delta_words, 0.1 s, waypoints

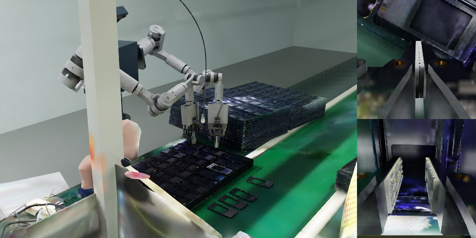R 66 804 1870, 5 100 -3, -62 1 -78, 23. L 186 796 1820, -4 95 -31, -99 1 16, 0. Camera 849, 0 34 94, 100 0 0

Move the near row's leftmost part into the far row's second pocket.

R left 1 down 1 tipaway 0 open 10 L left 1 down 2 tipaway 1
